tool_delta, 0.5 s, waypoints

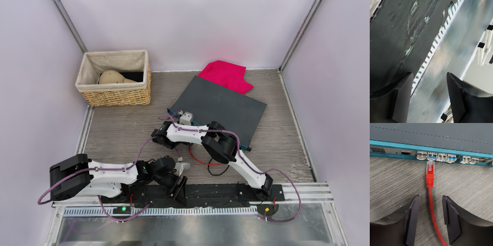R 8 918 459, 52 54 66, 84 -23 -48, 33. L -35 908 143, 72 61 -33, 49 -79 -38, 49. Camera 951, -2 87 50, 100 3 0

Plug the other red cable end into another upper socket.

R489497511500500502501 L500500500500500500501
